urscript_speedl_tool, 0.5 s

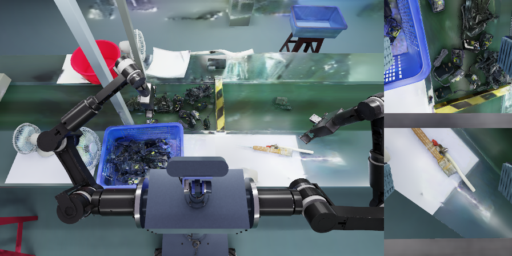R 497 834 447, 3 95 32, 74 -23 63, 84. L -206 905 638, -3 93 36, 8 -35 93, 84. Camera 1266, -1 87 49, 100 1 0

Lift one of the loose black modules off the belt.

speedl(in_tool([0.000, 0.000, 0.000, 0.00, 0.00, 0.00]), a=5) # right
rq_move(0) # right
speedl(in_tool([-0.021, 0.006, 0.012, 0.00, -0.01, -0.05]), a=5) # left
rq_move(0) # left
